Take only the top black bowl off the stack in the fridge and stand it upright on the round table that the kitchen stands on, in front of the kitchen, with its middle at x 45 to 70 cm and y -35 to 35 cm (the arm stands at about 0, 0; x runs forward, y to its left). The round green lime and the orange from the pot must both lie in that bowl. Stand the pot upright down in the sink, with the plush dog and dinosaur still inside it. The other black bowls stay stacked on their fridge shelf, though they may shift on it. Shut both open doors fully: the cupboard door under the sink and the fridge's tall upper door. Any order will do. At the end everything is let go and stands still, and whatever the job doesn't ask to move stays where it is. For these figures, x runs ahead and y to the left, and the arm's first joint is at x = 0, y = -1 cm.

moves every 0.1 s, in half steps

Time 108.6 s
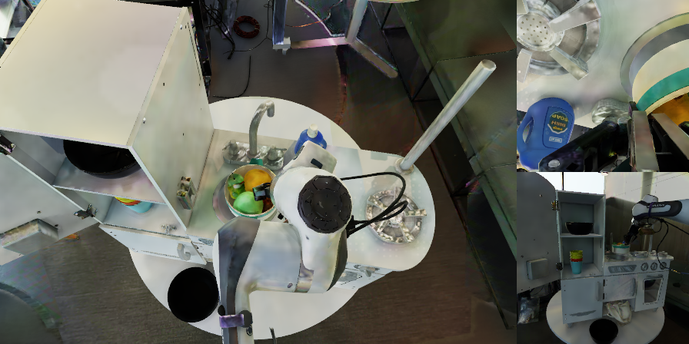C564 R511672328488587547403501475005e510644180

R457512540503470503496
R471518529501480502496
R482520519501488502496
R491522513501494502496
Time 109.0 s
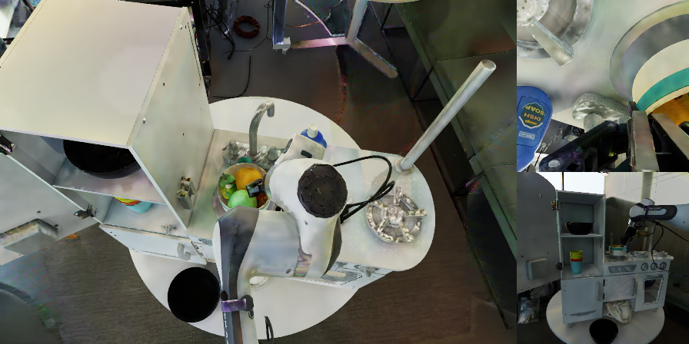C564 R505676332482587546407500462005e511650186

R494522507
R497524503
R497528503
R499532503
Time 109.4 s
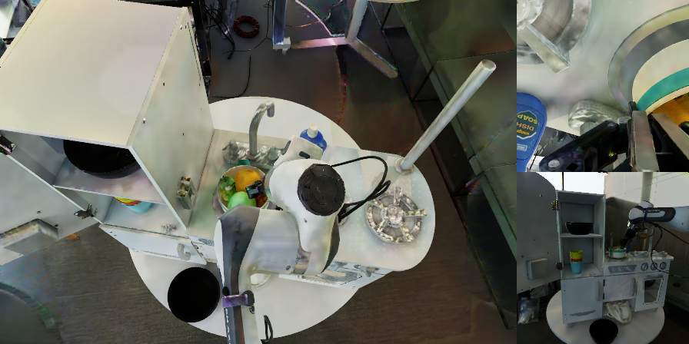C564 R504680333480587544408499460005e511651187

R501534502
R502530499
R503520497
R502516495
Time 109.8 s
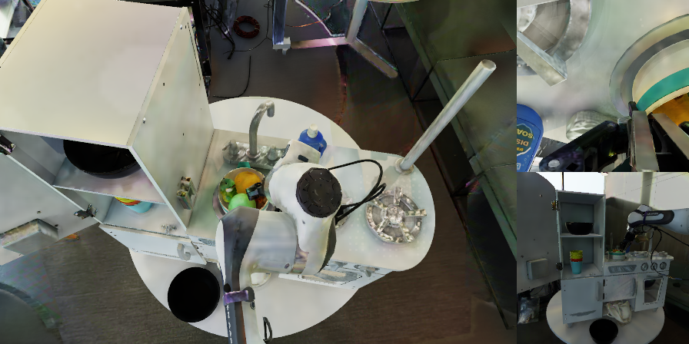C564 R504685334480587544408499460005e511651187

R501514493
R501514493
R500516491
R501512488
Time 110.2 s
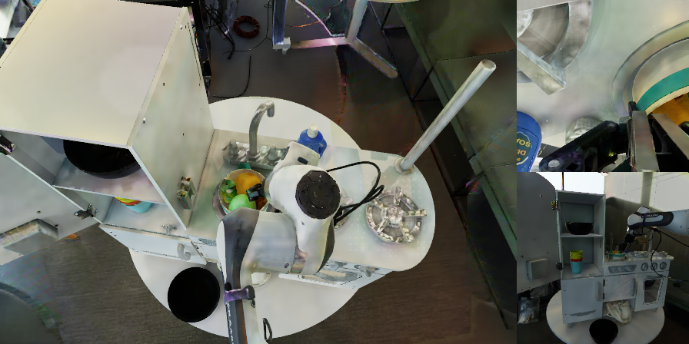C564 R504688334480587544408499460005e512651187

R501506488
R500500487
R500496487504502500516
R500494487504502500516
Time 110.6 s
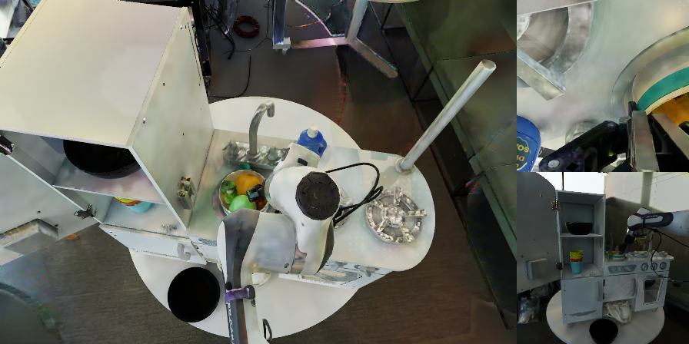C564 R505688335480587545408499461010e512650187

R500496487504502500515
R501504482500502500505
R497518484
R495528489
